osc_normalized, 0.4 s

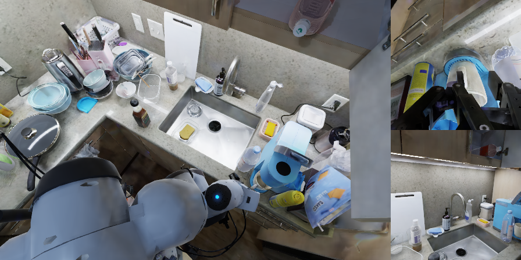R 486 -245 152, 44 -22 -87, 46 89 1, 37. Camera 247 -162 971, 35 29 -89, 64 -77 1

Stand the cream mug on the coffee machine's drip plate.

[-0.001, 0.003, 0.003, 0.000, 0.000, 0.000, 0.16]
